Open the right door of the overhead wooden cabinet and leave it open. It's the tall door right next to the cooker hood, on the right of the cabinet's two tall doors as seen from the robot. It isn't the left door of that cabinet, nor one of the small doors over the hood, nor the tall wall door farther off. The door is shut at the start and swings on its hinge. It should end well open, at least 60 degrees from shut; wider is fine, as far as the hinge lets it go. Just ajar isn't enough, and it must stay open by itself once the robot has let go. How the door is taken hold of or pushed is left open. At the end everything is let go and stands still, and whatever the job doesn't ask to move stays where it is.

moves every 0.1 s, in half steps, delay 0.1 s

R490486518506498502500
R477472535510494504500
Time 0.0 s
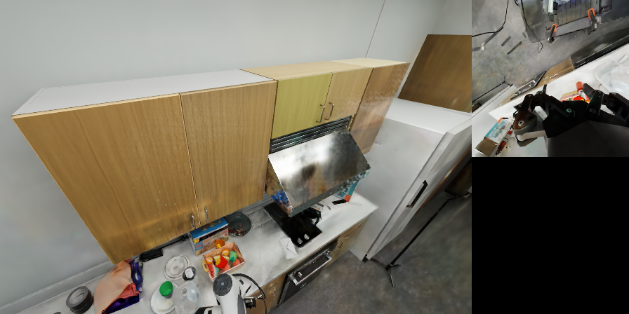C535 R509773334519597513402519504088e506702205

R457446566520490507500
R440426589525486511500
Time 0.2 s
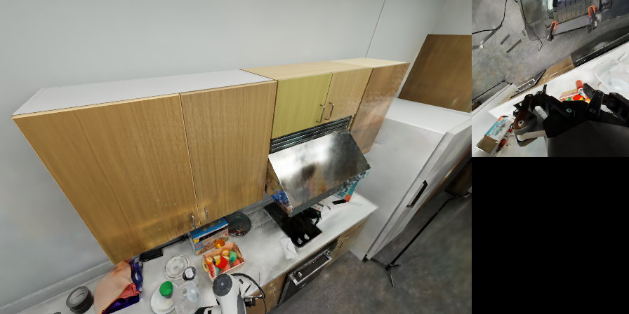C535 R508770337518597518402518503088e507702206

R430416606528482514500
R425414615529480515500
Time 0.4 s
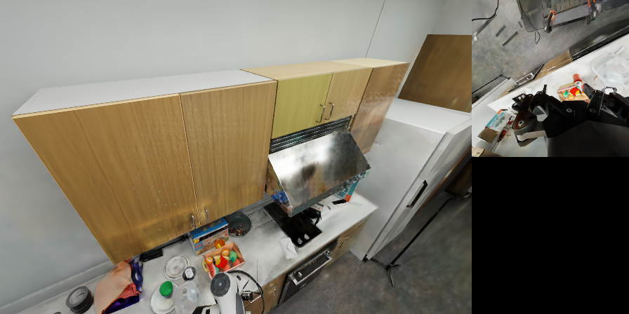C535 R503764343515595527401515501088e507702207

R424416622531478516500
R426418624532478515500
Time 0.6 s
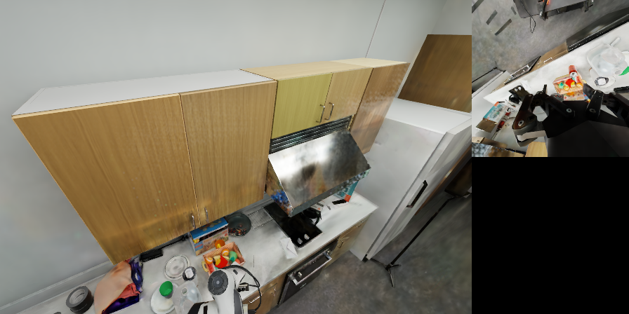C535 R498758351511593536401512498088e508700209

R434428615529478515500
R441438603526480512500
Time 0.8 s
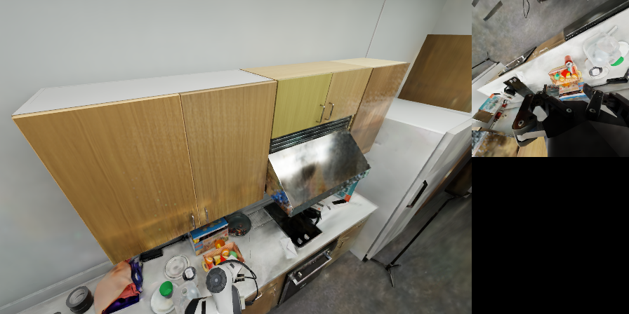C535 R494753358507590542401510495088e508699212

R448444595525480514500
R451446592525480514500
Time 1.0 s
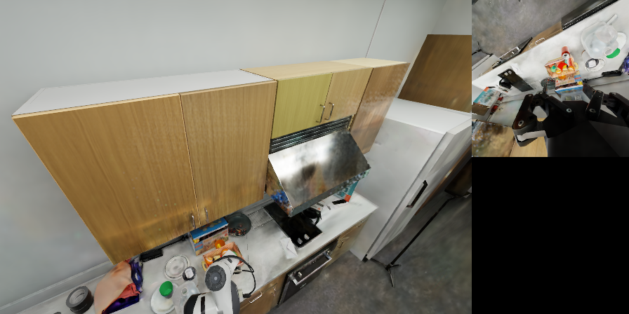C535 R489748366502586551401507490088e509698215

R451446592526480512500
R453448589526480512500
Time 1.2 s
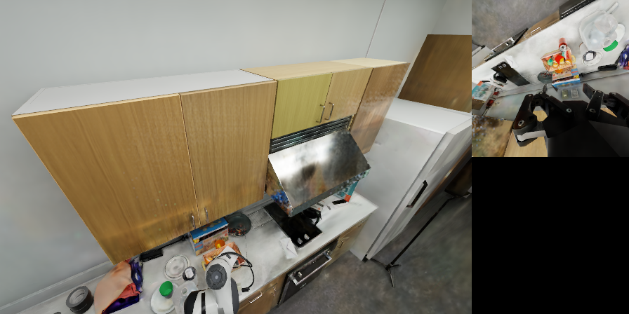C535 R485744372497582557401505487088e509697218

R452450591528480514500
R453452592531478514500
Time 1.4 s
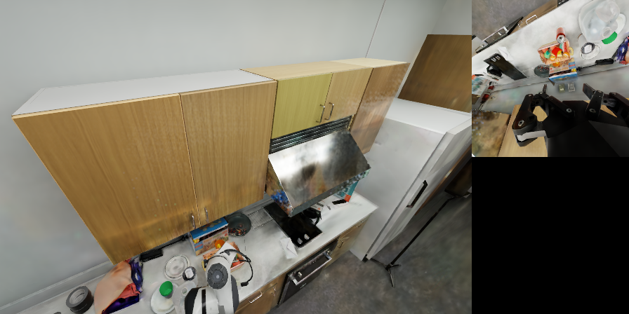C535 R482741378492578562402503483088e510696221

R460458585528480511500
R463462582528480511500
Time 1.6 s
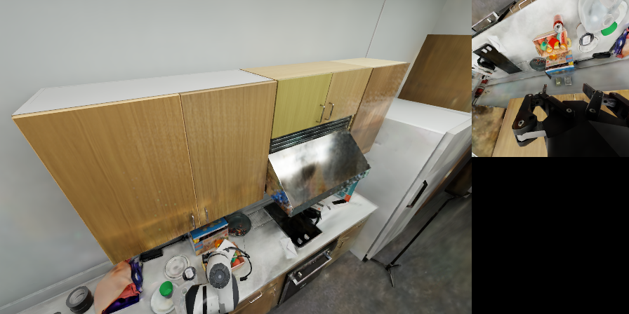C535 R479738383486572568402502478088e511695224

R465466576526482510500
R469468571526482510500
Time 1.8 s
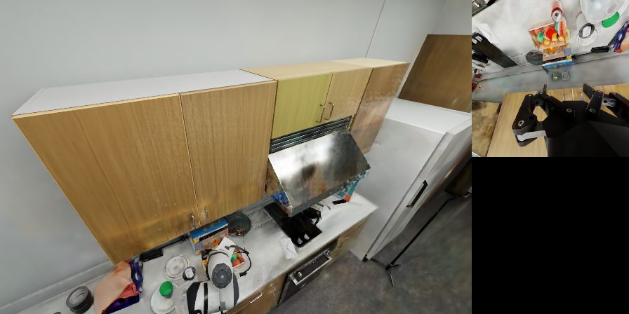C535 R476736388481567572403501474088e512694227

R475474558520486507500
R481478552517488507500
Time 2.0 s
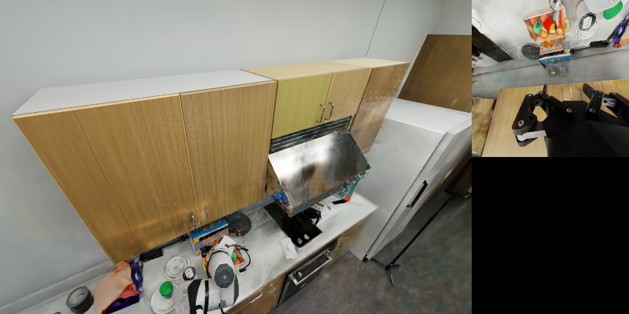C535 R475735392477563575404500471088e513694230

R483478546516490506500
R484480542514490505500
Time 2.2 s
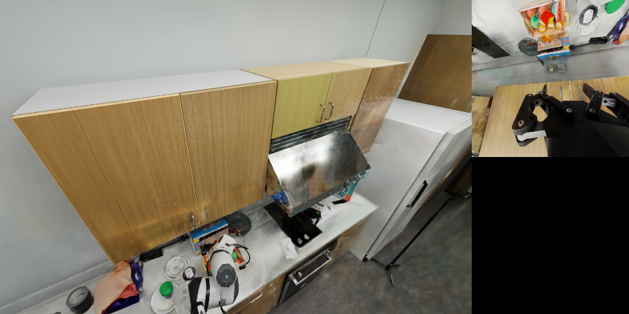C535 R473734394475559576405499469088e514693233

R487482539513490503500
R488482538513492503500
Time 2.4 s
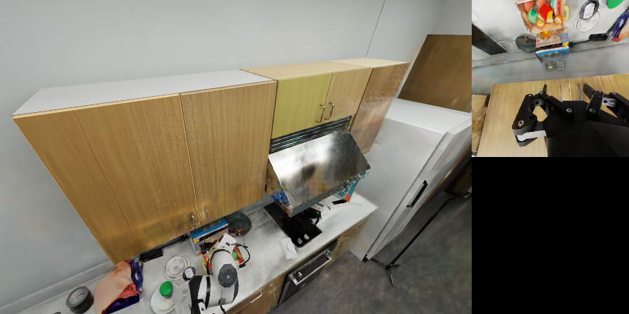C535 R472733396472557577406499467088e515693235

R490482536513492503500
R488484535513494503500
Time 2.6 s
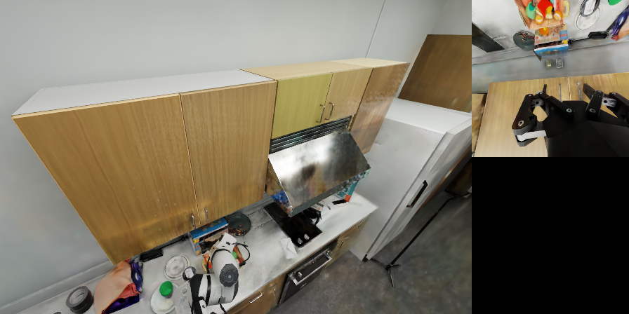C535 R472732397470555578406499465088e516693236

R489484533511494502500
R493486529510496501500
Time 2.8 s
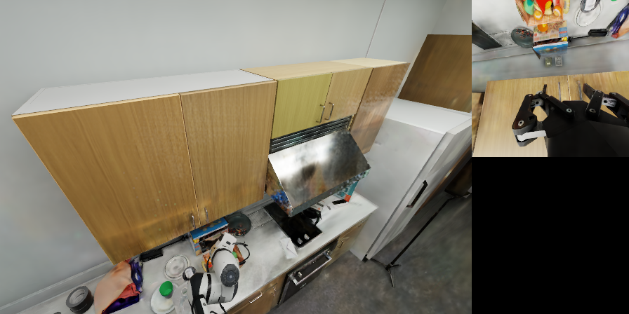C535 R471732399469553579407499464088e517693238

R496488523508496499500
R498488520506498500500
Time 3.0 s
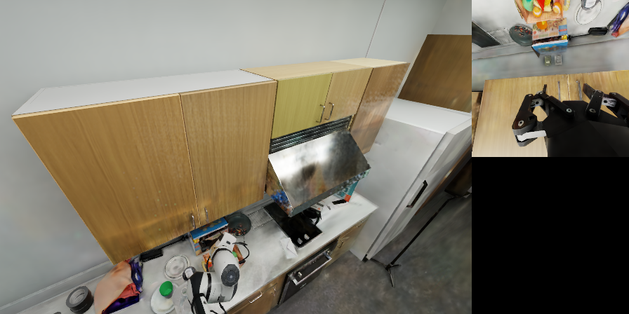C535 R471732399468552580407499463088e517693239

R498488517
R500488516
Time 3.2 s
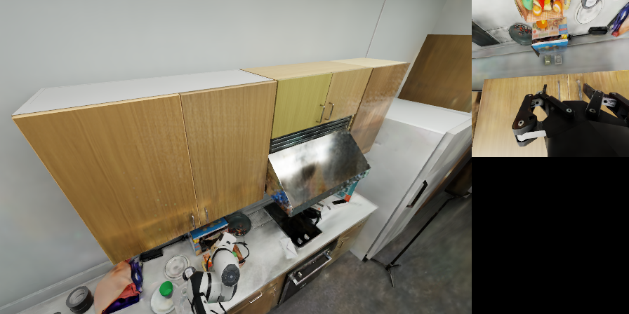C535 R471732400468551580407499463088e517693239

R500488516
R501492514
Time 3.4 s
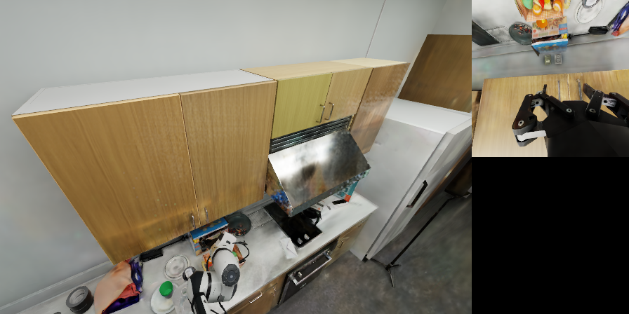C535 R471731400468551580407499463088e517693240

R499496510
R499498507
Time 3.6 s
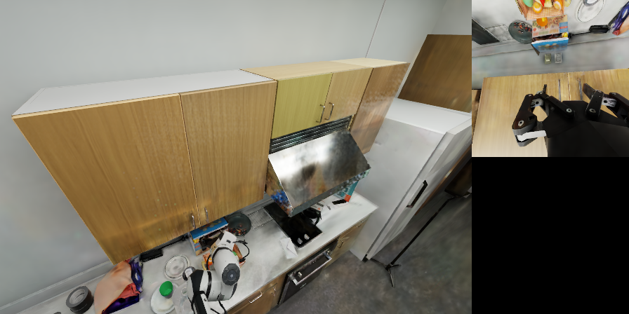C535 R471731401468550580407500463088e517693240

hold
hold
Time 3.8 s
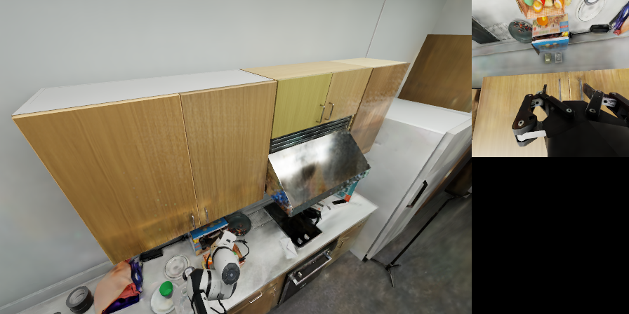C535 R470731402468550580407500463088e517693241

hold
hold
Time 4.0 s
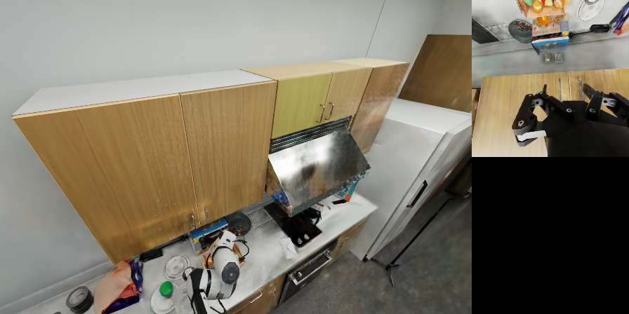C535 R470731402468550580407500463088e517693241

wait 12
R491492522500500500490
R482486548500500500490
R473482573500500500481
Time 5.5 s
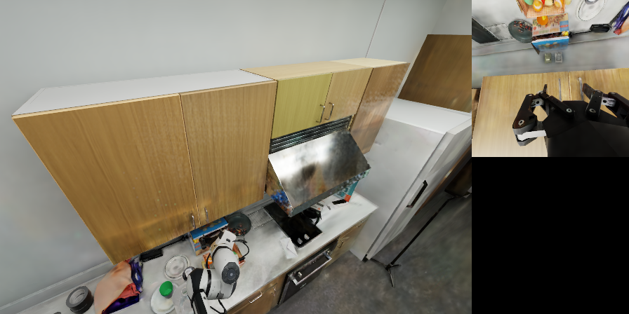C535 R470729403467549581407500463078e516693242

R469488587498500499489
R471496581497500497490
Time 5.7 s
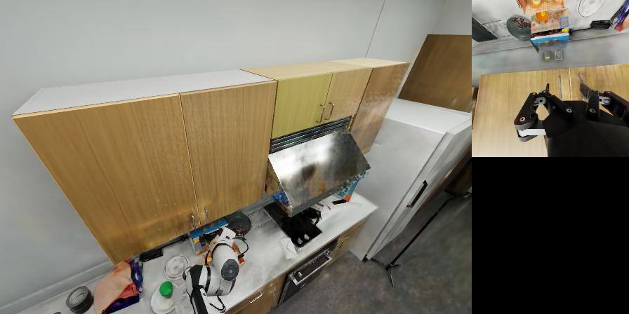C535 R468727407467548581407499463067e515693246

R472502574497500497489
R476502564495498496489
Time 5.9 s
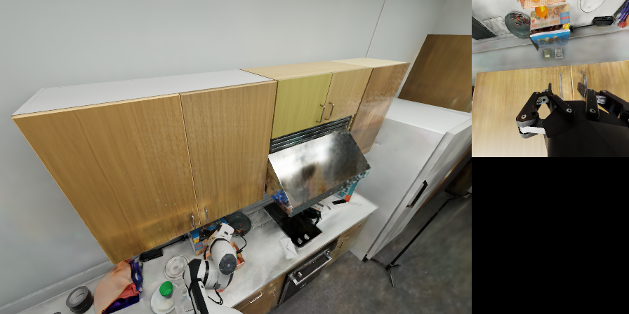C535 R467727412468548581407499463067e512692250

R478502555495498496489
R482500548
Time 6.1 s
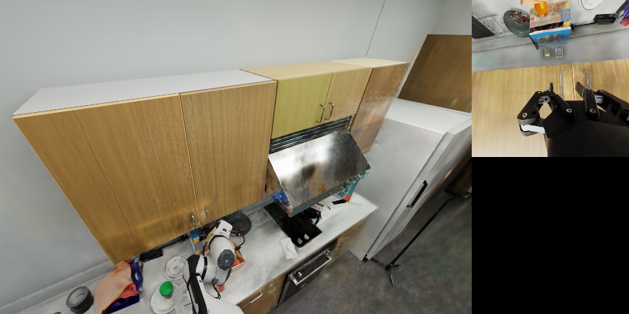C535 R465727415468548581407500463056e510693253

R486502541
R487504536
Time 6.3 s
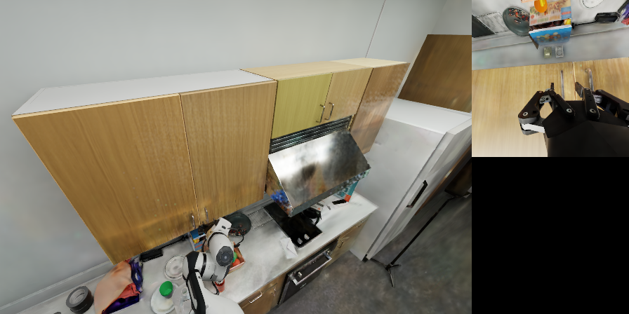C535 R464727418468549581407500463056e509693255

R489504528
R490506526496498499489
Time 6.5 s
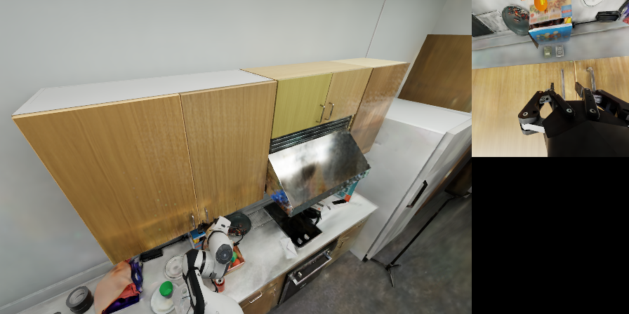C535 R464727419468549581407500463056e508693256

R490506526496498499489
R489506528496498499490
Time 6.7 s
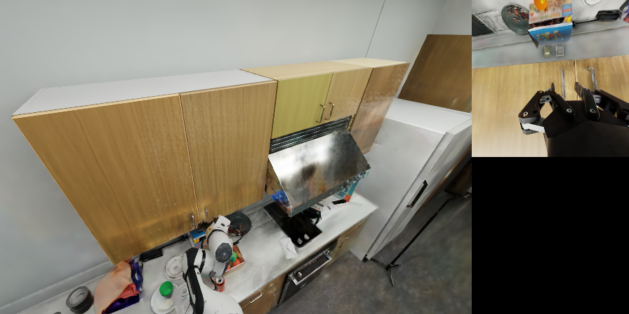C535 R464726420468548581407500463045e507693258

R490506523
R491506519497498497460
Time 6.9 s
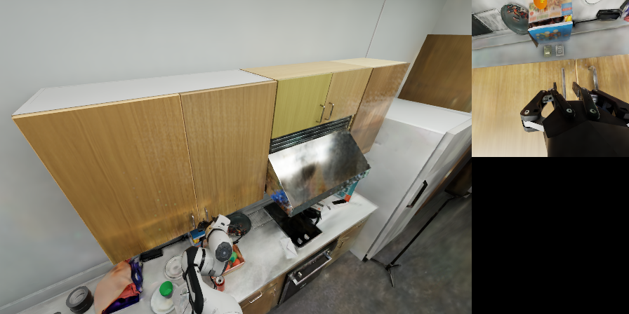C535 R463726421468548581407500463045e506693259

R492508515497498497460
R495508512497498497460
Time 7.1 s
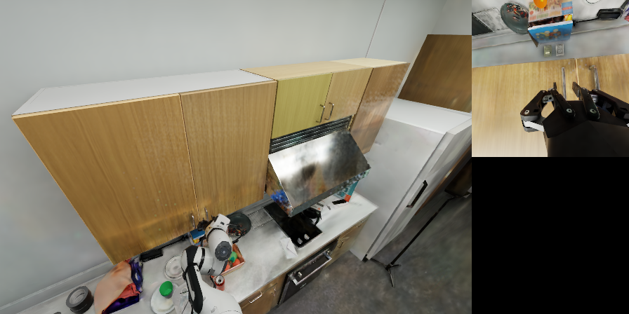C535 R463726422468548581407500463037e506693259

R495506512496498499463
R496506510496498499472
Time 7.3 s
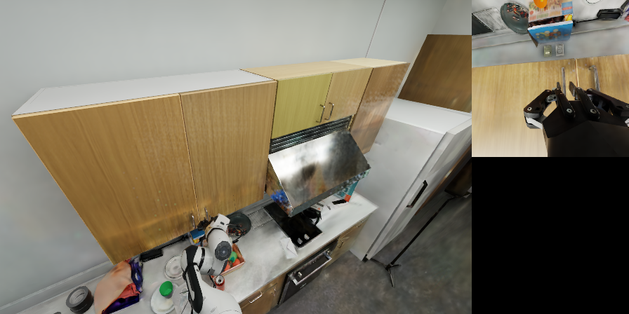C535 R463727422468548581407500463018e506693259

R496504510496498499482
R496504507497500497491
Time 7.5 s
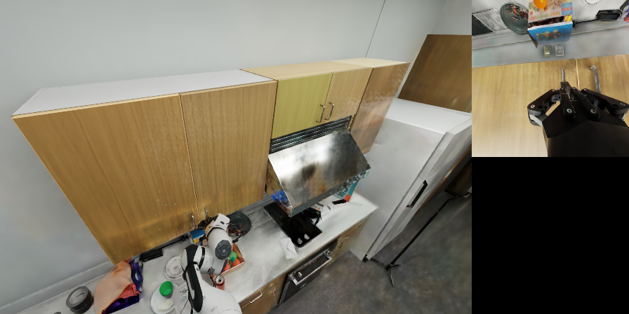C535 R463727422467549581407500462009e506693260

R496504507498500499492
R498504509498500499492
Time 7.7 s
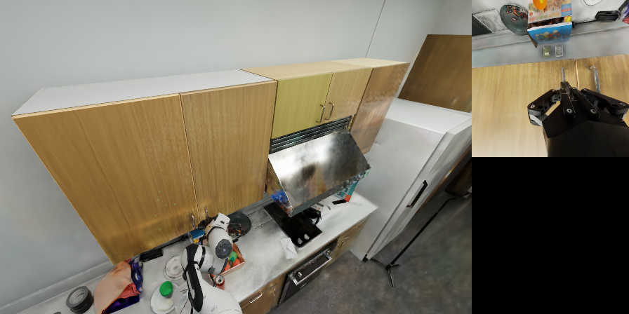C535 R463727422467550580407499462009e506693260

R498504509
R498504509
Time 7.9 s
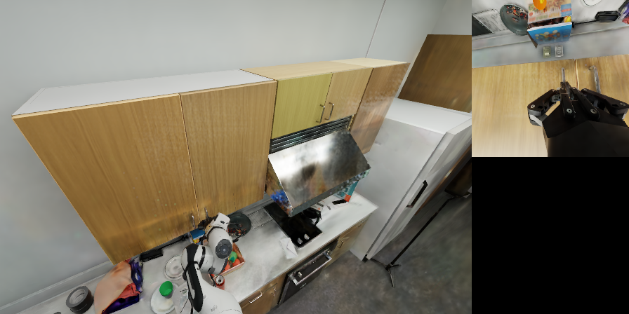C535 R463727422467550580407499462009e506693260

R498504509
R498504509
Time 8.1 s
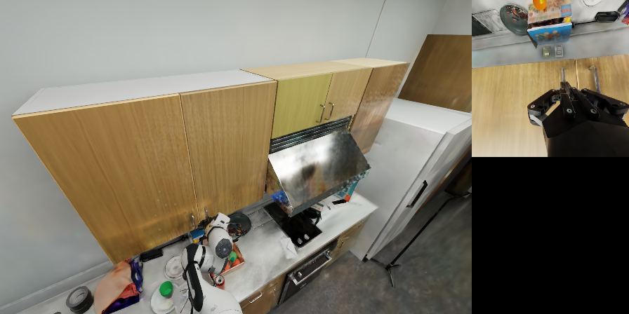C535 R463727422467550580408499462009e506693260

R498504509
R498504509
R498504509
R498504509
R498504509
R498504509
R498504509
R498504509
R511504491501498498492
R522504474
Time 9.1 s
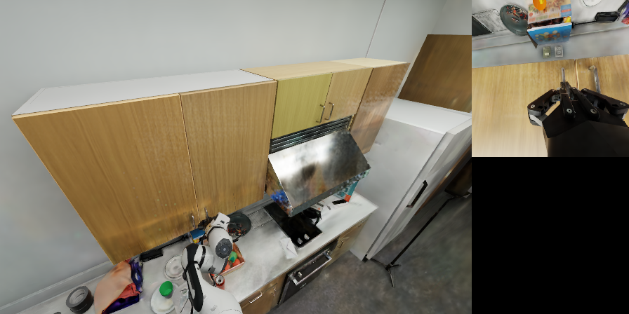C535 R463727422467550580408499462009e506693260

R542504452501492498492
R561504428501490498492
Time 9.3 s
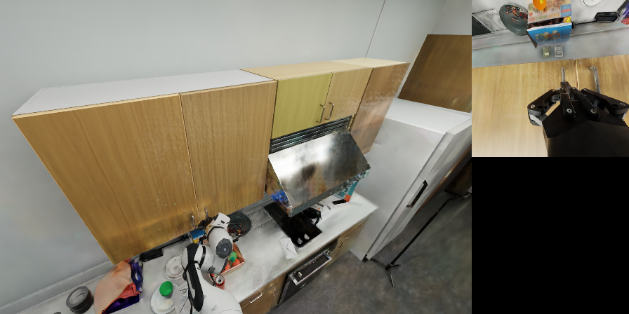C535 R463727422466550580408500461009e506693259

R575504412500488500492
R592504402498486499492
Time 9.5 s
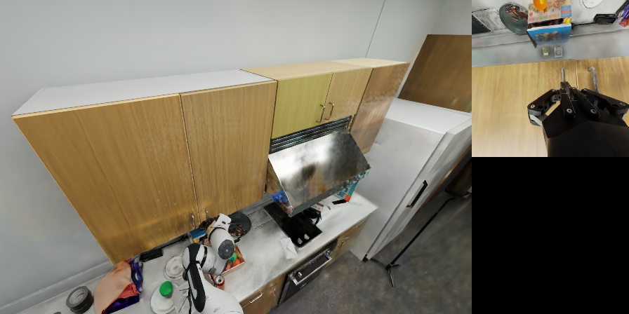C535 R465727419464550579409500458009e509693256

R601504397500486500492
R604504400500488503492
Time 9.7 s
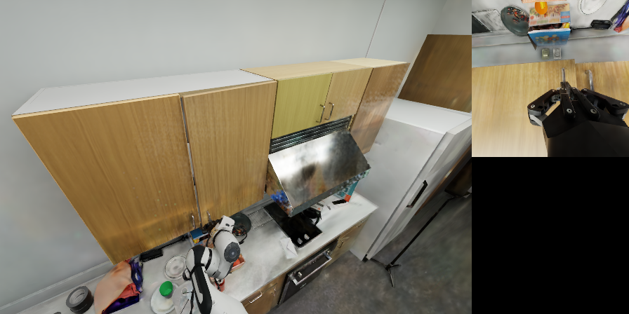C535 R469727414461551577411501454009e513693252

R609504404500490503492
R612504409503492503492
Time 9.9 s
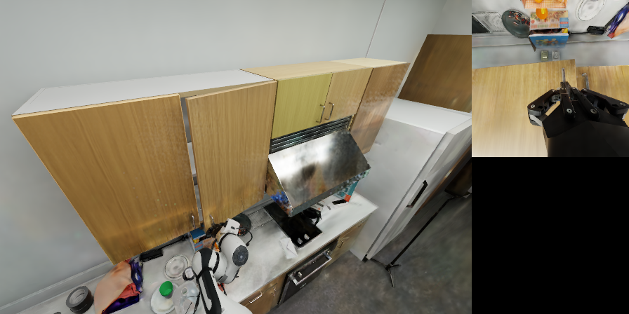C535 R474727408458551575413500451009e519693247

R611502416503492503492
R614502422503492503492
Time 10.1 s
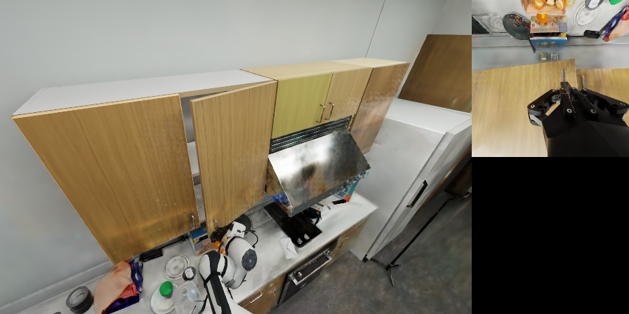C535 R480727403455551573415500447009e524694242

R619502426504494501492
R618502433503494500492
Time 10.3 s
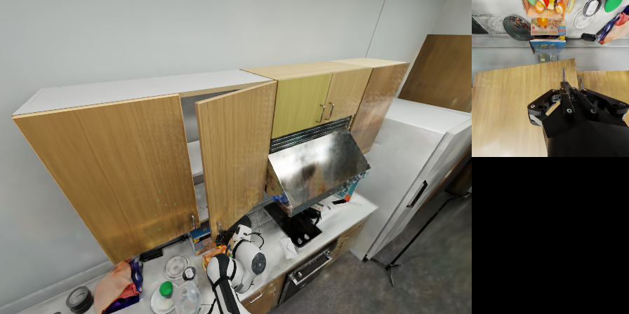C535 R485727399451551571417499444009e529695237

R622502437503496500492
R627502441504496498492
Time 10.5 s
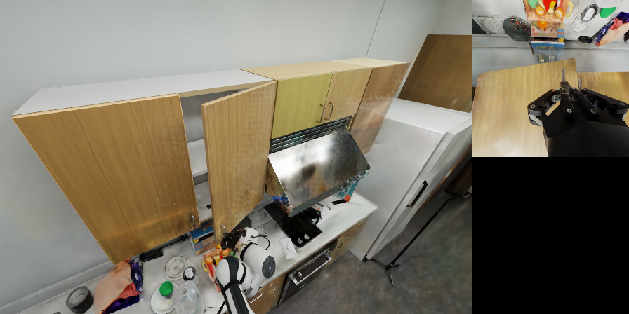C535 R490727396449551569419498442009e532697234

R624502447504498498492
R627502452503498497492
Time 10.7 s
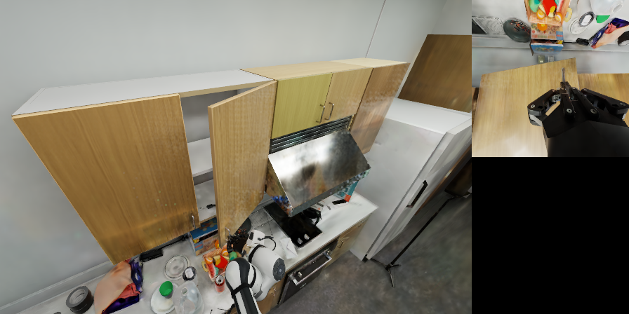C535 R497727391445550567422498438009e536699230

R632502456504498495492
R627502462504500495492
